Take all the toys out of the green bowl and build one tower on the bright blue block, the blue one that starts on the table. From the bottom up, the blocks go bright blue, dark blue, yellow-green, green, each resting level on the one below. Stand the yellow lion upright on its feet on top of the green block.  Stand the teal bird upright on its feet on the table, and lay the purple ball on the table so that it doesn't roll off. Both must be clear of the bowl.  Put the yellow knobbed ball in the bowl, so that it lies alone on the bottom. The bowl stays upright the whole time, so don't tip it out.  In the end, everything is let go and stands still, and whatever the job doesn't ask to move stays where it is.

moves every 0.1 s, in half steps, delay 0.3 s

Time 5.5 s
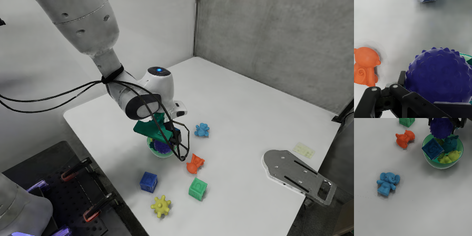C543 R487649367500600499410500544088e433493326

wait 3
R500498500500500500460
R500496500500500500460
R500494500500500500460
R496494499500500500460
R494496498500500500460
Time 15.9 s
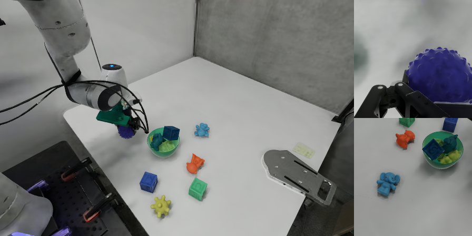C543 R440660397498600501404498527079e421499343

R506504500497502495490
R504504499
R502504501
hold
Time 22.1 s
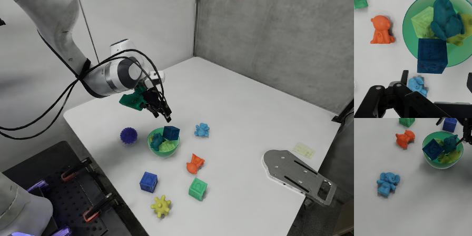C543 R487632390538592494433532567082e408491339

R530570505505496504500
R525568506505496504500
R519556506506498502500
R513546506506498502500
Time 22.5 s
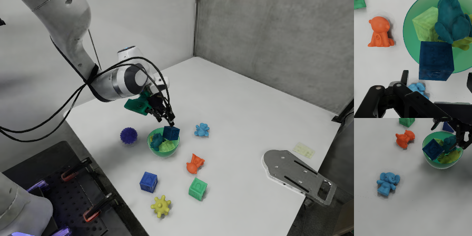C543 R491639388536593492432532566082e412495342

R508532507506498502500
R504524507508498502500
R504516507508498502500
R502510507508498502500
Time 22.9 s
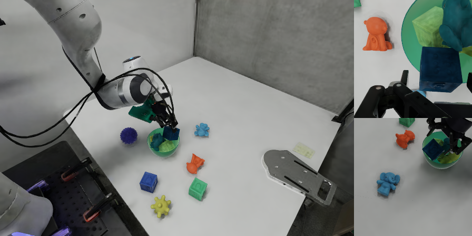C543 R493647387536593492432532565082e415500347

R502506507508500502492
R502506509508500502492
R502506509508500502490
R502506507508498502500
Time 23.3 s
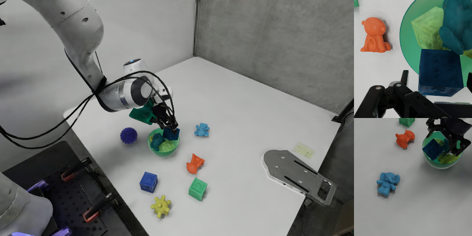C543 R493649387536593492431532565081e415502348

R501506504506498502493
R502504501
R498502499501500502460
R496500499499500502460
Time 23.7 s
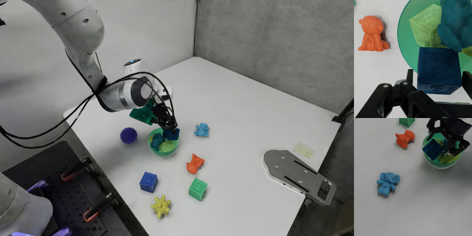C543 R494649388536593494431530566070e416502348

R496498499500500500460
R498496499500500500460
R499498498500500500460
R499498498500500500460
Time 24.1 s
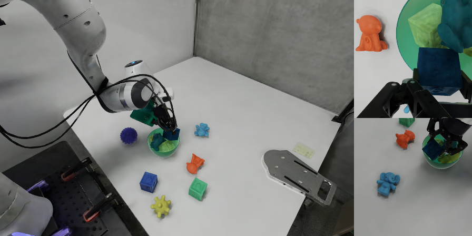C543 R494650389535594495431529566052e417502348

R497490497500500500460
R497484497
R494460494495498503490
R492440491492498506490
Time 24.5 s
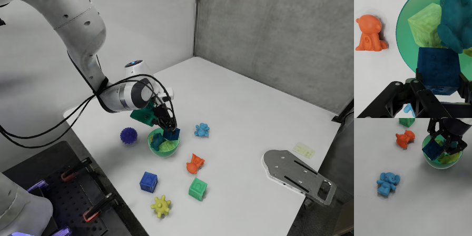C543 R494650389535594495431529566048e417502347

R493416469482494518490
R495402448475492528490
R506402410465488540490
R519406382459486546490
R516432357453484551490
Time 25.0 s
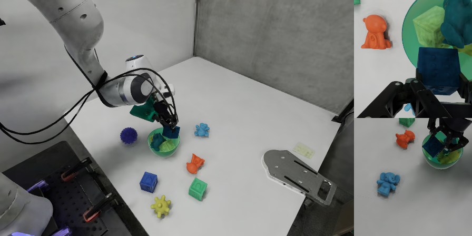C543 R493644387531594491428530563048e417498343

R505458347451484552490
R471494355450482554490
R439518369448482553490
R408546391449482551490
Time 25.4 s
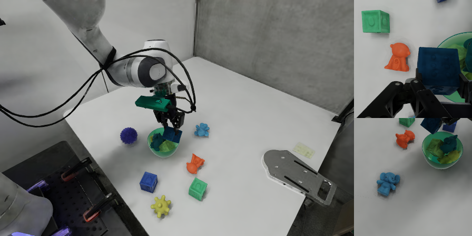C543 R496632369511595472418524551048e422491332

R393566405449484549490
R404572425454486540490
R421572436460490534490
R454558459473494521490
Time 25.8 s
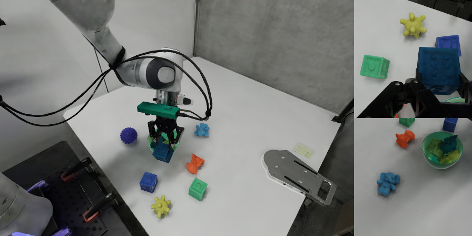C543 R486634348489586450408511538048e426492331

R480542475481498513490
R499520489488500505490
R507502496491502502490
R509494498494502500490
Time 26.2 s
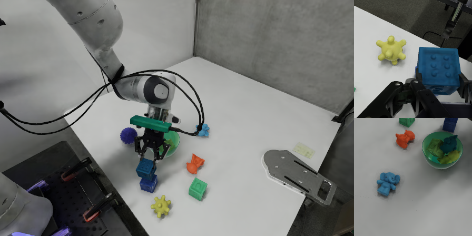C543 R473645339480574436405500531048e430499338

R509490498494502500490
R507490498494504498490
R505492497494504498490
R505494497494504498490
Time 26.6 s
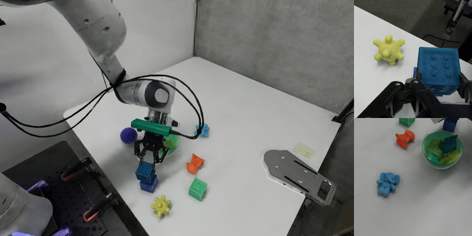C543 R472648338479572434404499529048e431502340

R505498497
R503500497
hold
hold
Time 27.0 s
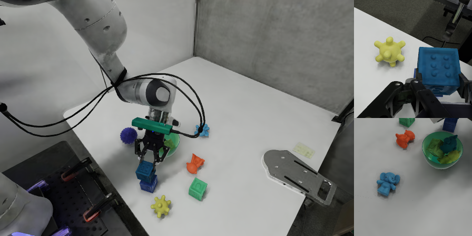C543 R473647338478571433405499530048e431502340

hold
hold
hold
hold
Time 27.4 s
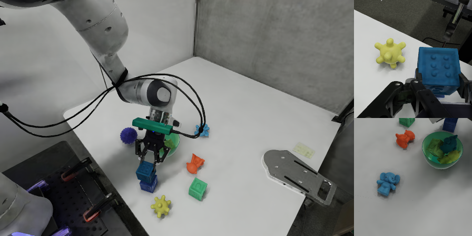C543 R473647338478570432405500531048e431503340

R502504501
R504510501
R504520501498500501490
R504530501497500503490
R504536501
R502538501
R501530502
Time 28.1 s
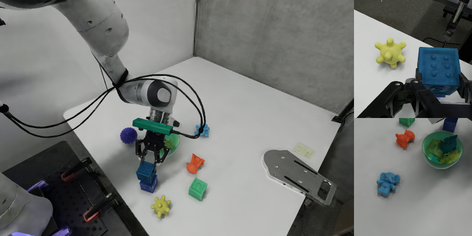C543 R473648338478570432405500531048e432504341

R501522504
R500514506
R498508506
R498506506
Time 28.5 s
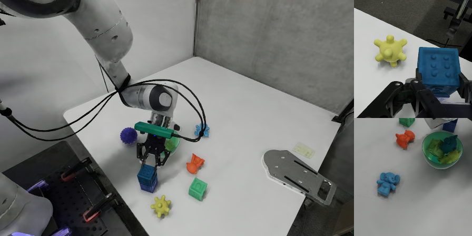C543 R474652337477568430405500531048e433508343

R498506506
R499504504501502502540
R499504502501502502540
R500504500501500502540
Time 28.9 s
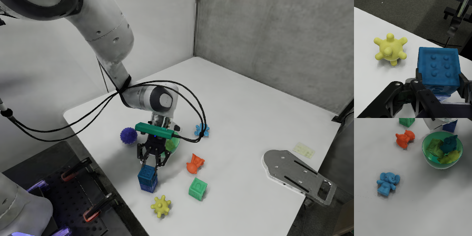C543 R474653337477568431405500531048e434508344

R500502500499500502532
R499496504499498502523
R500492508500498500514
R503478518500500500505
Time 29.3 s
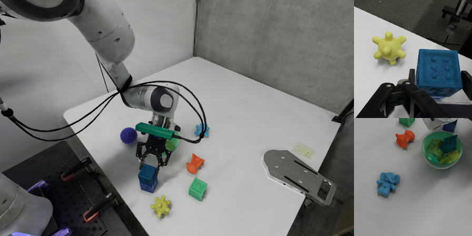C543 R474653338476569431405499532069e435509343

R505464526
R510448551505508497500
R513438573509516492500
R517432603517530486500
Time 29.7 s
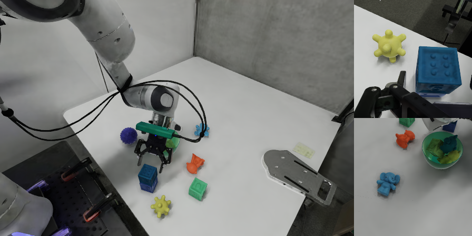C543 R474653339476569432405499532088e435509343

R519430623523542480500
R523434639528552475500
R523438645531560474500
R522446634528558475500
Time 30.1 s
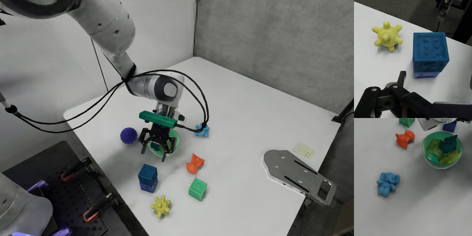C543 R477647351473574439409501541088e434507342

R524456622527554475500
R518470593521542479493
R513480569515532484493
R505488537510518488495
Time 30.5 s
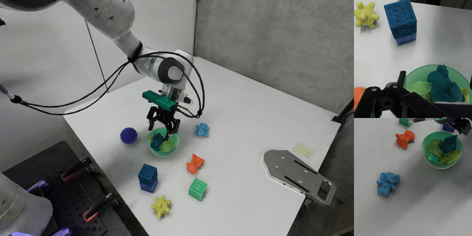C543 R481639373468586460424502565088e433504340

R501494517504510493500
R498496506502506494500
R498496501
R498496501
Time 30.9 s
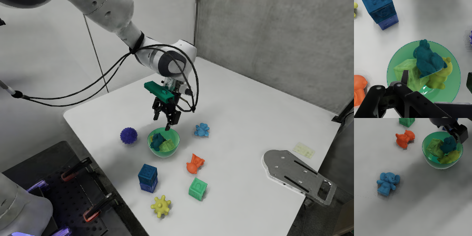C543 R483636384469591471435502576081e432503339

R498496501
R496496499
R495496496
R495496494
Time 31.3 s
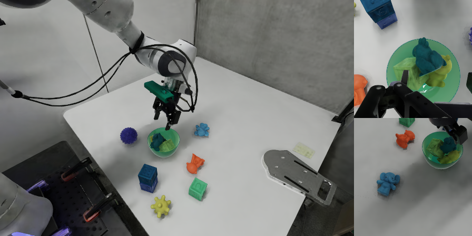C543 R483636385470591472436502577081e432502339

R495498494
R497498495
hold
hold
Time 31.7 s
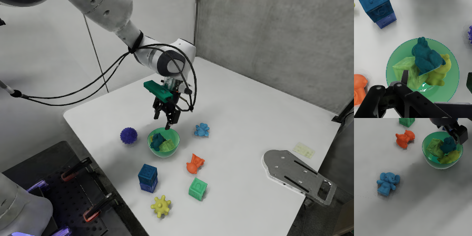C543 R483636385470592473437502578081e432502339

hold
hold
hold
R505510504502498501500
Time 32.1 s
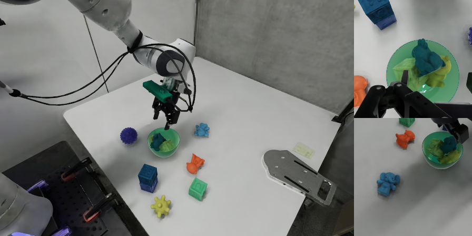C543 R482635384470592473437502578081e432501338

R506518506
R504534501503500503500
R499550496
R495564490505500506500
R489572488505500506500
R488570490505498506500
R488562492505498506500
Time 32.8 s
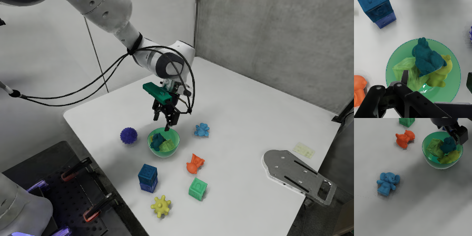C543 R482638384471592474437502578081e432502339

R488552492505498506500
R488546492505498506500
R490538491505498506500
R492534491505498506500
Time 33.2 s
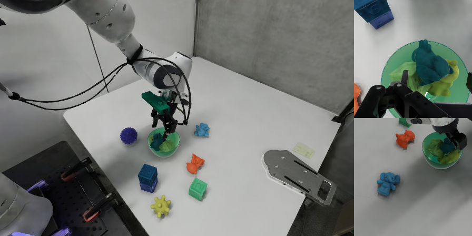C543 R480647382470592474438502578081e434505340

R494526494505498506500
R497522497505498504500
R500518500
R501514502
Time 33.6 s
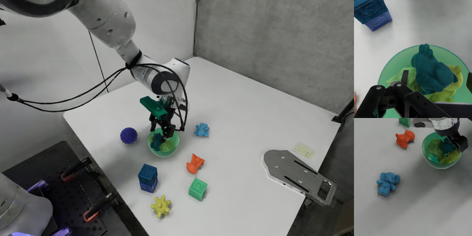C543 R478651380470592474437501578081e434506341

R501512502503498505495
R501510502503498505495
R501510502503498505493
R503510503
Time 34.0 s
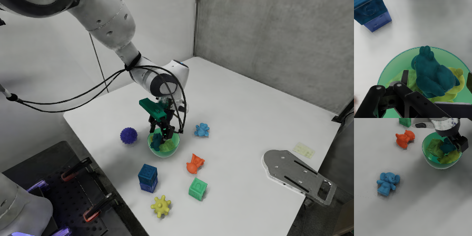C543 R477652379470592474437501578081e435506341

R503508503501500502495
R505506504
R505502506500500500460
R503500505500500500460
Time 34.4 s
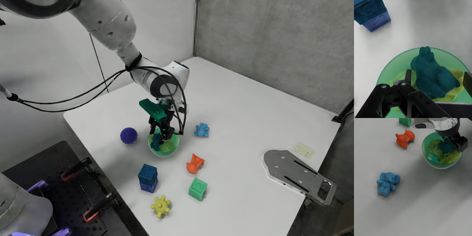C543 R477653379469592475437499578073e435506341

R501500504500500500460
R500498500500500500460
R498500499499500502460
R498500499499500502460
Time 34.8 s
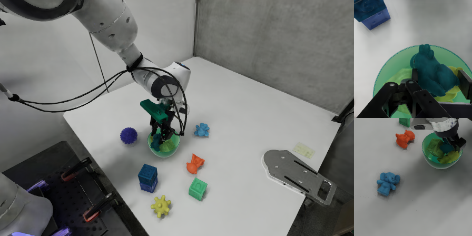C543 R478654380468592476437499578055e436507341

R494494498499500502460
R490488497
R483468495499502502490
R477450493499504502490
